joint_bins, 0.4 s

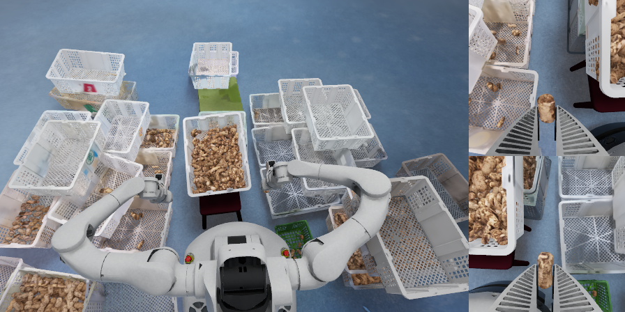R joints 69 -57 -135 -123 152 -23 -52, 470 -167 469, 26 7 -96, 10 -99 -5, 25. L joints -83 83 151 -118 -131 43 47, 439 362 439, 25 3 -97, 1 -100 -3, 26. Camera -90 25 1659, 54 -2 -84, -5 -100 0

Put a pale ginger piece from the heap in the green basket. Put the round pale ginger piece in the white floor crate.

134 114 97 117 101 132 141 0 120 143 156 129 160 118 118 0
